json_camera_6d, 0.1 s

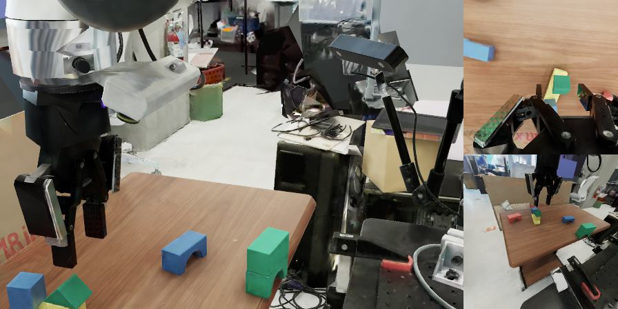R -149 87 533, 0 94 34, -26 32 -91, 56. Camera 367, 0 -94 -34
{"arm": {"position": [-0.149, 0.087, 0.533], "rotation": [0.967, 0.089, -0.240, -0.256, 0.324, -0.911], "gripper": 0.056}}

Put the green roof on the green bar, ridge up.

{"arm": {"position": [-0.165, 0.103, 0.532], "rotation": [0.938, 0.117, -0.325, -0.345, 0.316, -0.884], "gripper": 0.056}}
